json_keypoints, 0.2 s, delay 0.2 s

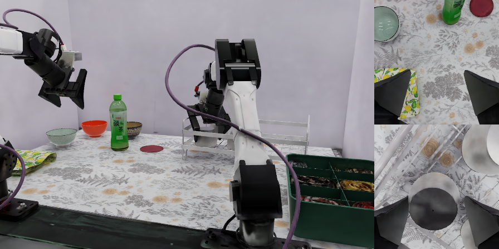R 516 -98 77, 45 34 -82, 58 -82 -2, 86. L 320 307 207, 79 -5 -61, -7 -100 0, 86. Camera -545 -325 374, 94 27 -23, 27 -96 0
{"right": {"points": [461.9, -138.7, 175.8, 485.9, -54.9, 77.8, 547.0, -141.4, 76.1]}, "left": {"points": [225.1, 312.9, 280.1, 316.1, 253.6, 206.5, 323.5, 359.6, 206.9]}}

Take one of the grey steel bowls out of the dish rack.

{"right": {"points": [456.6, -141.1, 181.1, 492.9, -74.5, 82.6, 531.4, -126.8, 82.8]}, "left": {"points": [225.2, 312.7, 280.0, 316.3, 253.6, 206.2, 323.5, 359.6, 206.7]}}
